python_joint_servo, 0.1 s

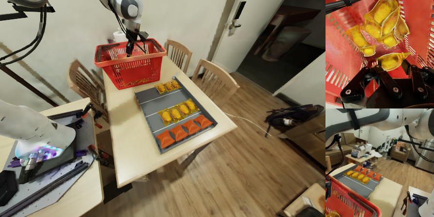R joints 15 38 20 -81 4 103 -117, 531 378 224, -35 10 -93, -50 -86 10, 52. Camera 385 -421 575, 29 53 -80, 88 -48 -1
arm.servo_j([0.264, 0.668, 0.343, -1.411, 0.069, 1.800, -2.040])
arm.gripper.move(0.052)

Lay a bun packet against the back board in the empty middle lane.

arm.servo_j([0.210, 0.483, 0.349, -1.600, 0.134, 1.837, -2.002])
